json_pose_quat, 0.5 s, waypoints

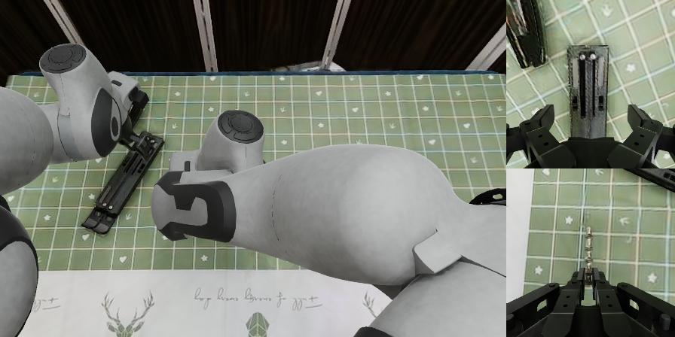R 389 93 79, -11 29 -95, 99 11 -9, 9. L 520 274 84, 0 0 -100, -39 -92 0, 85. Camera 163 -37 871, 38 3 -93, 5 -100 -1
{"right": {"position": [0.389, 0.093, 0.079], "rotation": [0.142, -0.664, -0.731, -0.070], "gripper": 0.009}, "left": {"position": [0.520, 0.274, 0.084], "rotation": [0.001, -0.980, 0.200, 0.000], "gripper": 0.085}}

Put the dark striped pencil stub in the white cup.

{"right": {"position": [0.387, -0.073, 0.159], "rotation": [0.035, -0.813, -0.565, 0.136], "gripper": 0.000}}
